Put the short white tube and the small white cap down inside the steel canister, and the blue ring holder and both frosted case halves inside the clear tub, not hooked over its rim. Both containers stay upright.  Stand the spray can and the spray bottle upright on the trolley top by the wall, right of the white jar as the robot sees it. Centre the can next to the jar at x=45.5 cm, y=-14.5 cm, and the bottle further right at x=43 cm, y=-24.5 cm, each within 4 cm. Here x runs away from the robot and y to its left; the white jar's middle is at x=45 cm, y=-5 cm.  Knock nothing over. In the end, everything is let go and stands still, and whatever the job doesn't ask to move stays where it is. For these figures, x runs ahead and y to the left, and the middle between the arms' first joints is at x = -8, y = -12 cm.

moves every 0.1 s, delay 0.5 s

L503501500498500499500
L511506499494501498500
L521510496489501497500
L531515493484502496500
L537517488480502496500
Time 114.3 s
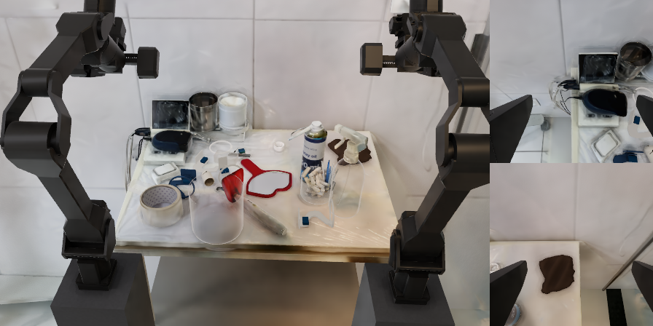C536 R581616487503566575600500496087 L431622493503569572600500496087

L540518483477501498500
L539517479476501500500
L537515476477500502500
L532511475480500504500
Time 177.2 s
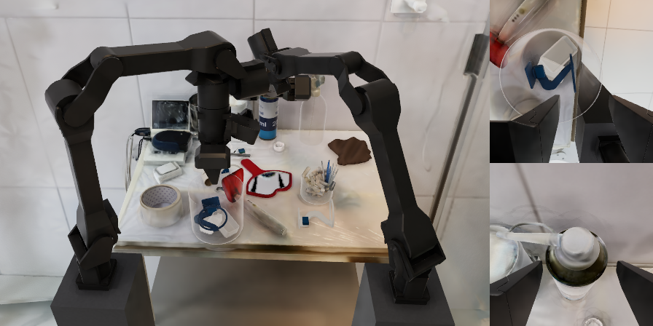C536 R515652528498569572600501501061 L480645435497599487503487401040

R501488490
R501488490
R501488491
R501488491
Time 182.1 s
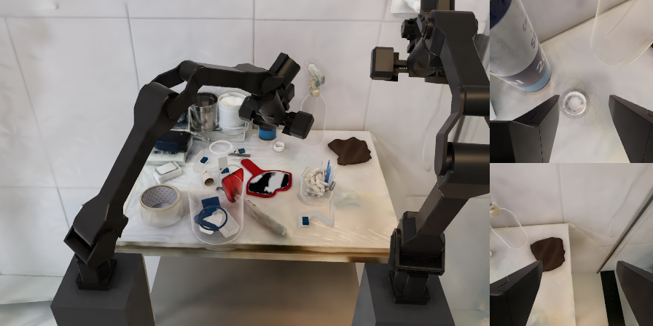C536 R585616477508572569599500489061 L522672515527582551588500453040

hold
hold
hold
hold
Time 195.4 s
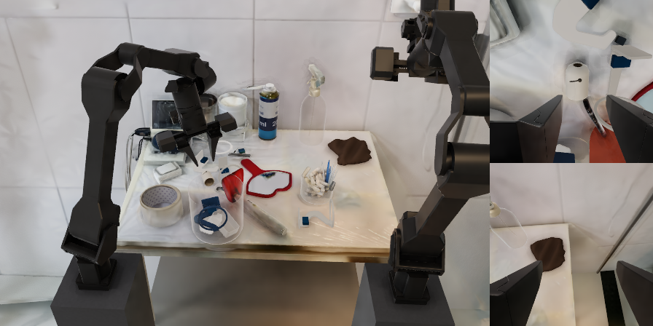C536 R585616477508572569599500489061 L476671480521596484593485533036

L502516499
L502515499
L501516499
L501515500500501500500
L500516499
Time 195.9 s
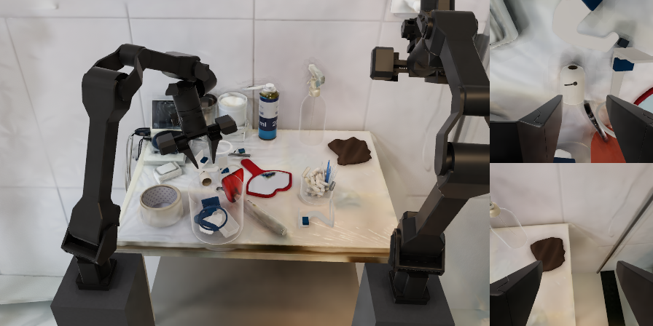C536 R585616477508572569599500489061 L476674480521596484593485533036

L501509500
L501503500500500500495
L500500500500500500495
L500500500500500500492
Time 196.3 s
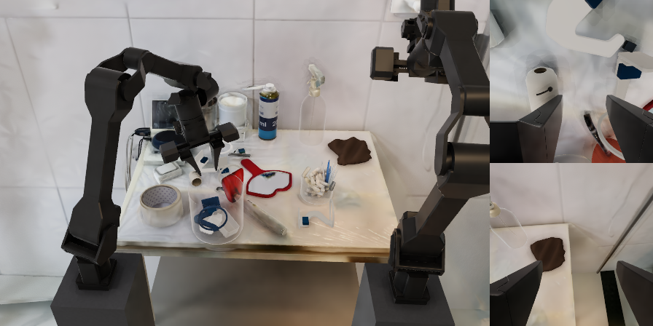C536 R585616477508572569599500489061 L477680479522596484593485533036

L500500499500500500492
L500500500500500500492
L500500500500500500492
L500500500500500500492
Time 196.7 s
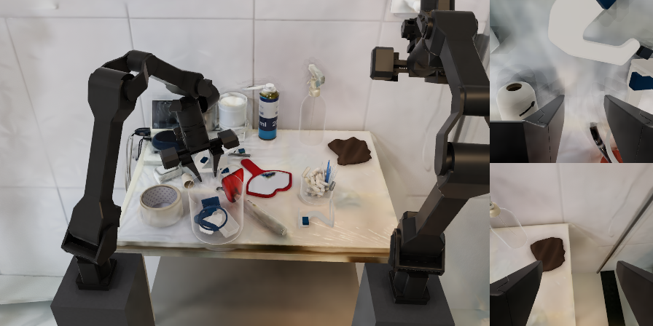C536 R585616477508572569599500489061 L477682479521596484593485532028

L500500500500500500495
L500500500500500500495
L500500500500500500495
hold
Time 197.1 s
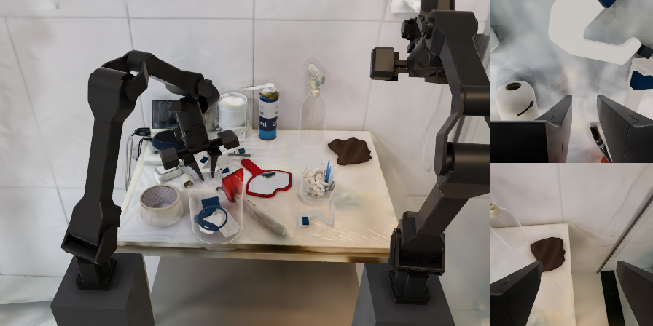C536 R585616477508572569599500489061 L477682479521596484593485532010

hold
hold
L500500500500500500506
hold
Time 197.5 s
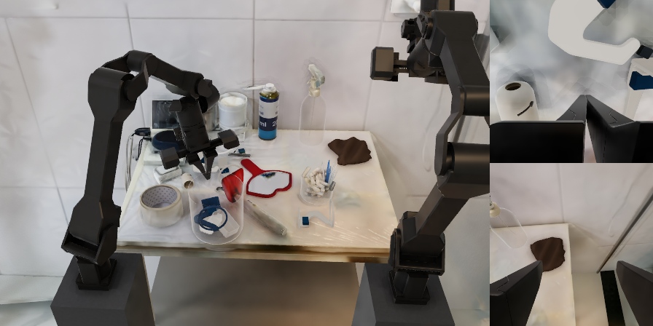C536 R585616477508572569599500489061 L477682479521596484593485532000

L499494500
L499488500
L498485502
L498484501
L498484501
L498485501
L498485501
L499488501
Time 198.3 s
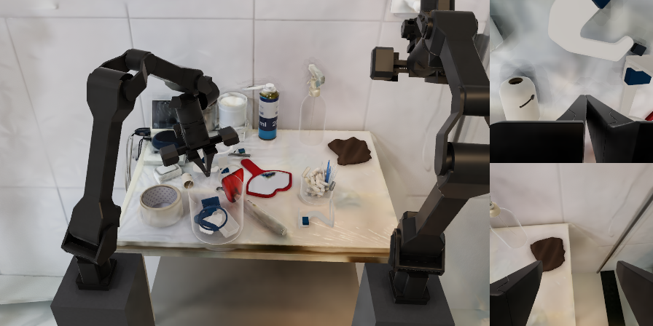C536 R585616477508572569599500489061 L476679479521596483593485533000

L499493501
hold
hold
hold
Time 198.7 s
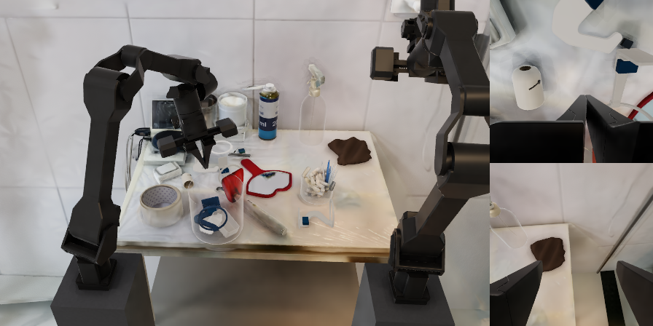C536 R585616477508572569599500489061 L476673480521596483593485533000

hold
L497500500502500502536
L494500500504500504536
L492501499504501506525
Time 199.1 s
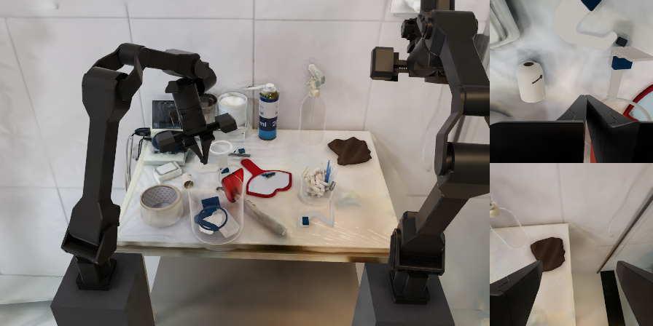C536 R585616477508572569599500489061 L476671480521596483593485533000

L493501500503501506500
L494500500503500505500
L494500499503500504500
L495500500502500503500
L496501499501500503500
L496500500502500503500
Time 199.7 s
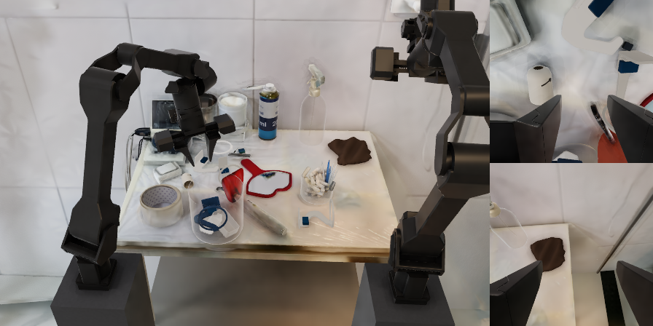C536 R585616477508572569599500489061 L473671480515598488595490530037

L495501499502501504500
L495501499502501504500
L495501499502500504500
L494501499502500504500
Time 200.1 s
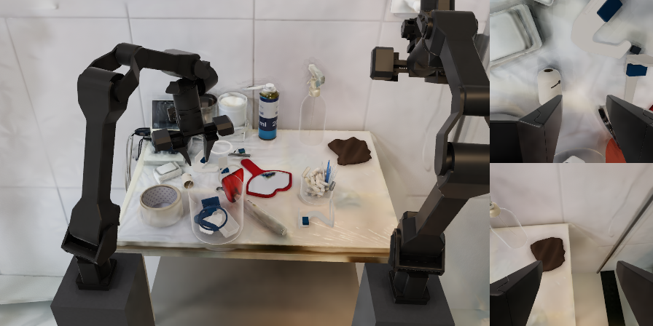C536 R585616477508572569599500489061 L471671480510599491595493530036

L495501499502500504500
L495500499502501503500
L495500500503500503500
L497500500
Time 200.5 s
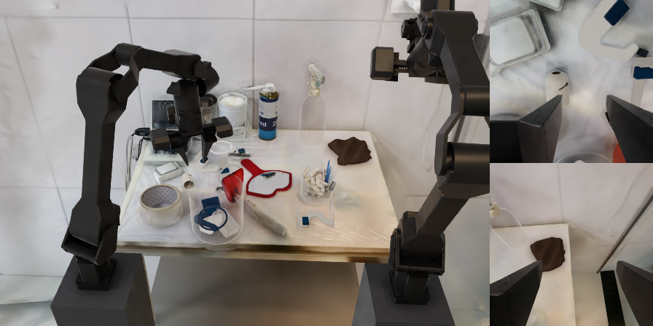C536 R585616477508572569599500489061 L469672480505600494596497528036

hold
hold
hold
hold
